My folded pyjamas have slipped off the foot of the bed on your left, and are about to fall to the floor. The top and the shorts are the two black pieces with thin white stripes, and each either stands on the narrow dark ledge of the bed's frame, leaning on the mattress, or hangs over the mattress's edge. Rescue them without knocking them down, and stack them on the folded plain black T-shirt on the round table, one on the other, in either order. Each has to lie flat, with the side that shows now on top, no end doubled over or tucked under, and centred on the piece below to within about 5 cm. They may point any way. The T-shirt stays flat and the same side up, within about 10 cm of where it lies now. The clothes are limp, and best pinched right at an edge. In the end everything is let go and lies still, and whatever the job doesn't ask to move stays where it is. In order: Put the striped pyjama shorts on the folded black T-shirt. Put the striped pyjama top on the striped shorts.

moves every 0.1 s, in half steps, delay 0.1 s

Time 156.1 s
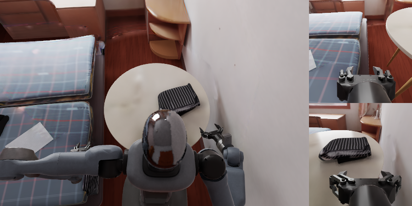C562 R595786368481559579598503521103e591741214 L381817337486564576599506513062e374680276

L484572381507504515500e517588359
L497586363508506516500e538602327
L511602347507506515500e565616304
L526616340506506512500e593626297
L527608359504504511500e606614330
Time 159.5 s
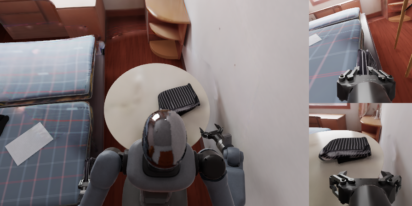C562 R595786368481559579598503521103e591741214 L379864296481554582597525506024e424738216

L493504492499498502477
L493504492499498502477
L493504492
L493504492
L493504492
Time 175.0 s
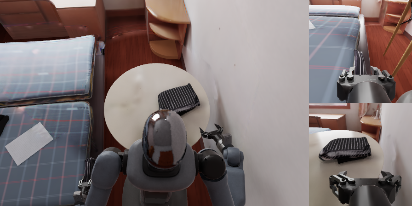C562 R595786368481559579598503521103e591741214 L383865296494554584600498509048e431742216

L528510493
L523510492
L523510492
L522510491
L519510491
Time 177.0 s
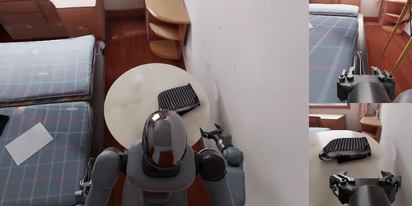C562 R595786368481559579598503521103e591741214 L385864295494555583600497509048e432740214

L475484497498500513488
L471488496497500520488
L471494496497500525482
L469496495498500526488
L480500497499500522490e522512501
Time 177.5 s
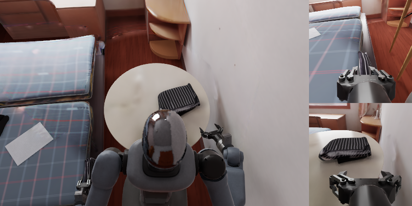C562 R595786368481559579598503521103e591741214 L377860294484555582598517508029e434739213

L490508497498500516495
L497504500498500509500
hold
hold
hold
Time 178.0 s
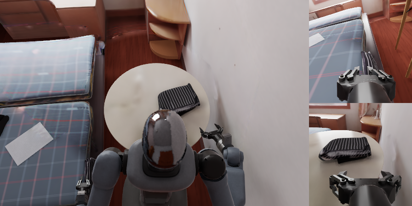C562 R595786368481559579598503521103e591741214 L376861294480555581597524508024e437741213

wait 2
L502506497
L504514495
L507514498
L512514497
L518512496500500493500
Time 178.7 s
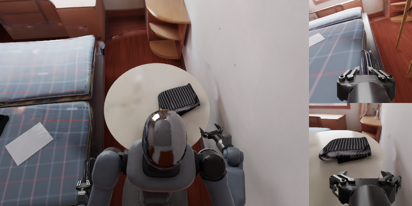C562 R595786368481559579598503521103e591741214 L376862294479554582596525508024e436742214

L522514497501500486500
L527514497501502478500e476494505
L531514495499502474500e474494505
L530516493498504476500
L529514491498502479500
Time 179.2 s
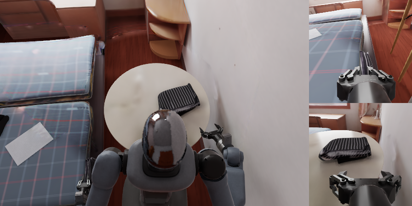C562 R595786368481559579598503521103e591741214 L379863295488554584599508509023e433741214

L518516489497502488500
L514514491496502495500
L511514488
L513514490
L513514490
L513514490
L513514490
L513514490
L513514490
L513514490
L513514490
L513514490
L513514490
L511516488497500488500
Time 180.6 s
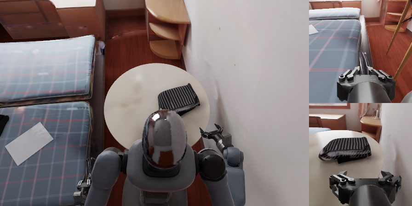C562 R595786368481559579598503521103e591741214 L380863295491554584600504509023e431741215

L511516488498500479500
L508518489499502472500
L507518488499502467500
L504518488499502467500e487528525
L504516488499500467500e490532527
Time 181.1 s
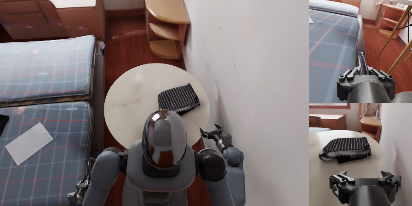C562 R595786368481559579598503521103e591741214 L382865295504553585598481507023e426743219

L500514490499498472500
L497514490498500476500
L500512490498498486500
L502510491
L503510492
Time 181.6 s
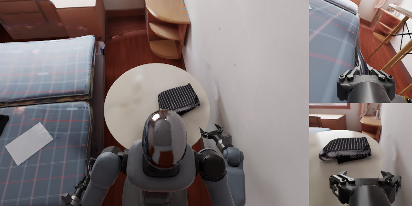C562 R595786368481559579598503521103e591741214 L382867295514549586592462507024e423748224

L503510492
L502510491
L502510491
L503510492
L503510492
L502510491
L502510491
L503510492
L503510492
L502510491
L505508494497500500508
L508508493497500500508
L509506494497498500514
L508506493497498500511
L506504495498500503514
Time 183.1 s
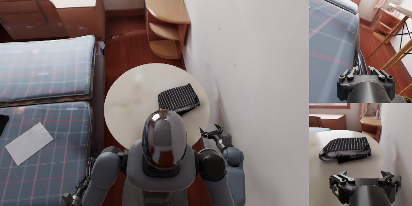C562 R595786368481559579598503521103e591741214 L384867295514550586592462507034e424748223

L505504496497500508510
L505506496497498518509
L502510497497498525506
L502510497496498529500
L502512497495498531500
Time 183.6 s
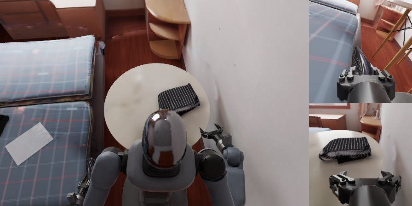C562 R595786368481559579598503521103e591741214 L384866296505552585598480507048e428745219

L508516493495498524500
L512520494493500517500
L500500500500500500500
L500500500500500500500
hold
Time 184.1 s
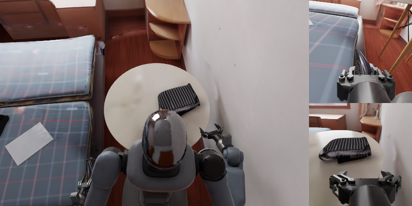C562 R595786368481559579598503521103e591741214 L383865295499553585599489508049e431743217

hold
hold
hold
hold
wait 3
L501502498498500486500
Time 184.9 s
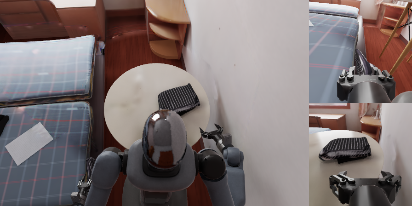C562 R595786368481559579598503521103e591741214 L383865296499553585599490508049e430744217

L503504500497502470500
L497504500498502469500
L496504502501500471500
L501504498502500474500
L498502499502500477500
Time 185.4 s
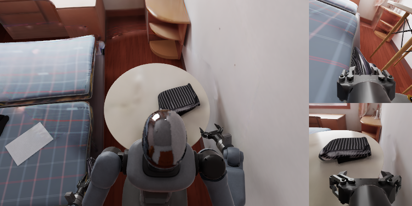C562 R595786368481559579598503521103e591741214 L385866296514551585593463506049e425745220

L506500499501496486506
L510502500499494494506
L514504498498492513508
L514506498497492528505e551484465
L516508499495488534500e562484464
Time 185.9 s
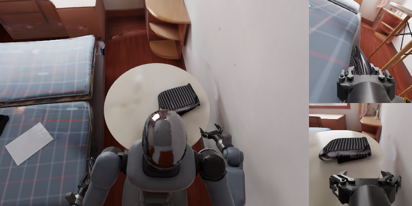C562 R595786368481559579598503521103e591741214 L388868294508553585594467512057e429746219

L507506508496486539500
L507508508494488535500
L510516497491490528500
L503518492492494514500
L500500500500500500500
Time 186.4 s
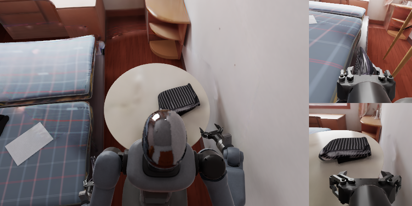C562 R595786368481559579598503521103e591741214 L388866297487553583598494519059e440743214

L500500500500500500500
L488496496497498508500
L491496496
L495498496
L494498501
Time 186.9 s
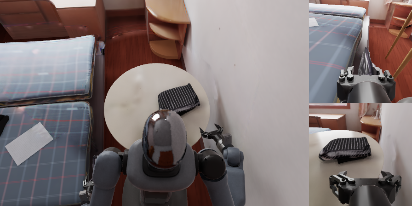C562 R595786368481559579598503521103e591741214 L389865297487553584598494519059e440742213

L496498502
L497498500
L496500499
hold
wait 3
L500504497
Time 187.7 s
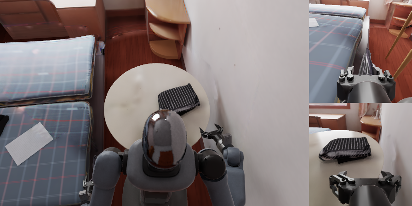C562 R595786368481559579598503521103e591741214 L388864297486553584598494519059e440742213

L499508494
L498508493
L494508491e483496503
L491508488497500498495e478494503
L492510484496502495495
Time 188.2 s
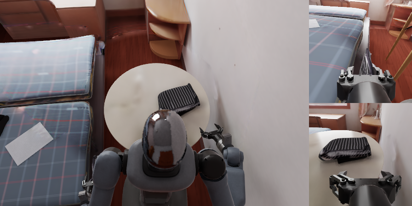C562 R595786368481559579598503521103e591741214 L387864297486552584598494519058e439743214

L493510482498500493491
L491510481498500493493
L490510483499500492490
L487510483499498492492
L489510484498498493491
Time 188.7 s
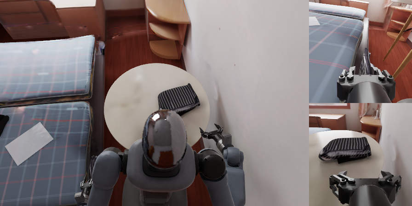C562 R595786368481559579598503521103e591741214 L384864295490551585597488518046e435743215

L492512484498500493494
L495512484497500490494
L496512485497500490500
L500512487
L500512487
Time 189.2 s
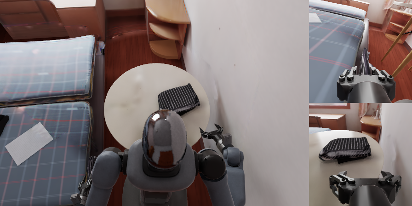C562 R595786368481559579598503521103e591741214 L382864294494551586597482518039e433743216

L502512487
L504512488
L504512488
L504512488
L504512488
L504512488
L504512488
L504512488
L504512488
L504512488
L504512488
L503512490494500491500
L501514488495502484500
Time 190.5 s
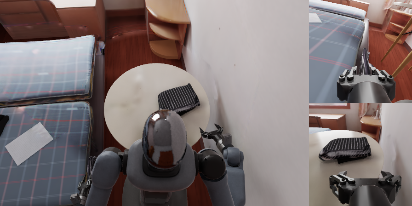C562 R595786368481559579598503521103e591741214 L382865295494551586596481518039e432744217

L501512488493504480500
L500512490493502480500
L500508490491502481500
L499506492491502481500
L498504493492504484500
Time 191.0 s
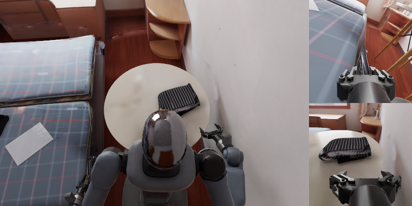C562 R595786368481559579598503521103e591741214 L382866295506554584592465516037e426743219

L496502495493504485500
L496498495495502486500
L495498496496500489500
L500498497498500493500
L500496497
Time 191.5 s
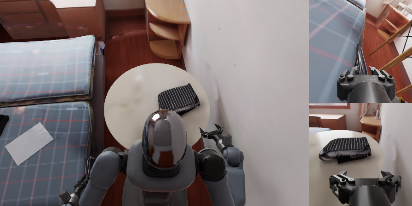C562 R595786368481559579598503521103e591741214 L382866294514556581587454516036e421742221

L501496498
hold
hold
hold
hold
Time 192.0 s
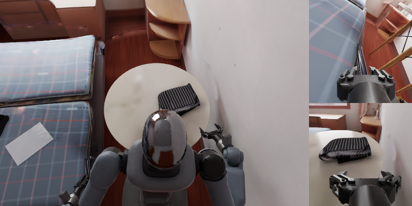C562 R595786368481559579598503521103e591741214 L382865294514556581587454516037e420741221

hold
hold
hold
hold
hold
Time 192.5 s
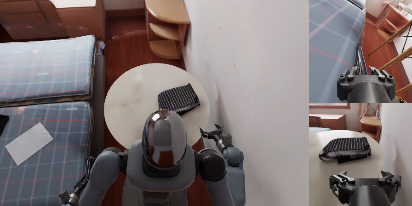C562 R595786368481559579598503521103e591741214 L382865294515556581587454516037e421741220

hold
hold
L505500504502500504511
L511502508501500508511
L516504512503498512517
L518504516504496515512
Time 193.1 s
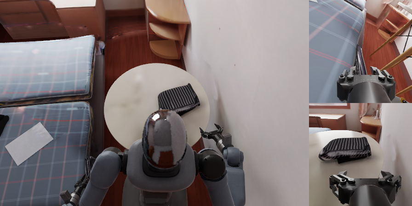C562 R595786368481559579598503521103e591741214 L382865296511556582590460516049e423741219

L514508515503494517509
L510510513501494518500
L510510510501496518500
L510512510501496518500
L510512510501496516500
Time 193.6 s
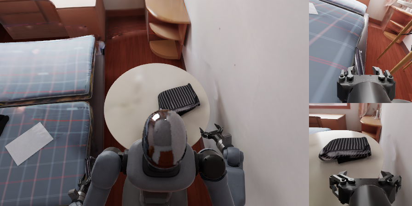C562 R595786368481559579598503521103e591741214 L383865299498555584595474519057e429742217

L510512510501496516500
L508510506499498514500
L509508504498500513500
L508504506498500506500
L509502504
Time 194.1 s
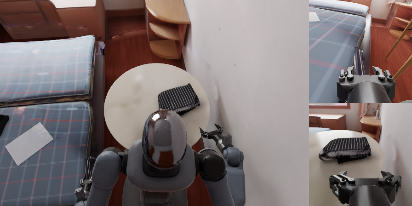C562 R595786368481559579598503521103e591741214 L384867300489555583597488521058e434743216

L504502501
L506502499
L506502499
L506502499
L504502498
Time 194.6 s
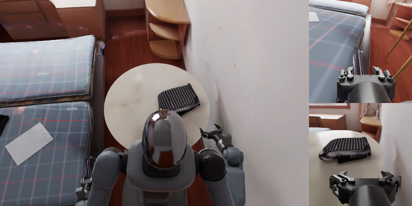C562 R595786368481559579598503521103e591741214 L384867300489555583597488521058e434743216

hold
hold
hold
hold
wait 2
L503504500
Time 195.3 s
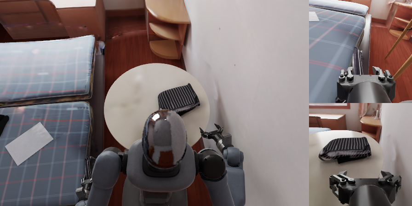C562 R595786368481559579598503521103e591741214 L385867300489555583597487521058e434744216

L504508498
L503510500
L503510500
L502504501502500501460
L502500501502500501460
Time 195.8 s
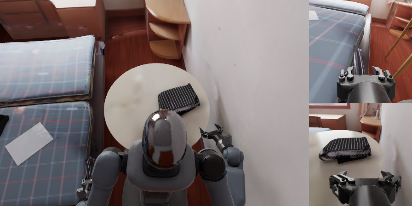C562 R595786368481559579598503521103e591741214 L385869300489555583597488522053e434744216

L500500503500500500460
L499500504500500500472
L500500503500500500477
L500500503500500500477
L500500503500500500477
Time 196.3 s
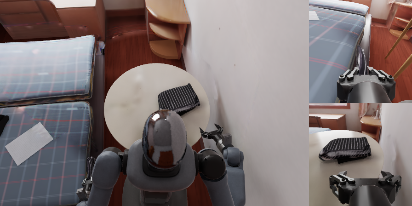C562 R595786368481559579598503521103e591741214 L386869299488555583597488522025e435745216

hold
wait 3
L499492502500502500490
L499482502499504502490
L494476498499506504490
L487472498501506506490
